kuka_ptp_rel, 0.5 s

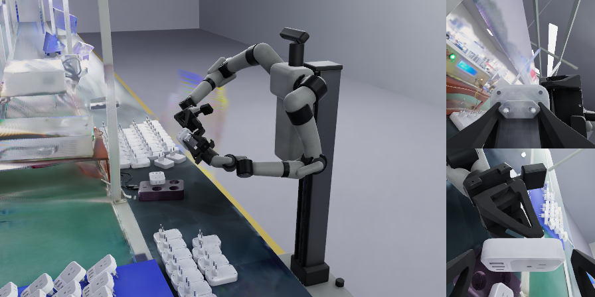R joints -44 61 -61 -102 -3 -44 -14, 415 -45 230, 18 95 -25, 59 10 80, 89. L joints 28 10 -7 -127 49 20 -45, 442 4 219, 55 -69 48, -77 -19 61, 34. Camera 921 1695 819, -32 -88 -34, -94 35 0

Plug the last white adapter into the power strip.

R: PTP_REL {A1 1.45, A2 -5.91, A3 1.68, A4 4.74, A5 -0.68, A6 0.74, A7 -1.64}
R: GRIP(89.8)
L: GRIP(0.0)
